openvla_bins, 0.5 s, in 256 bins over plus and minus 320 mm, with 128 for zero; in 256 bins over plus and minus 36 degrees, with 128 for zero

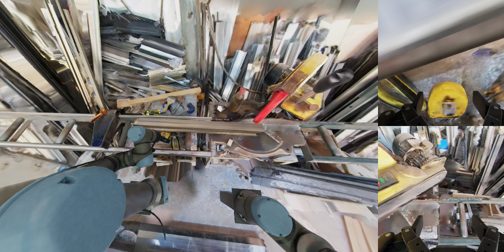R 714 -81 386, 11 -3 99, 99 2 -11, 88. L -188 89 817, 17 19 97, -92 -33 23, 87. Camera 777, -5 -46 -89

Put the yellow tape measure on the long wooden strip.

128 128 128 128 128 128 255 128 128 128 130 128 128 80
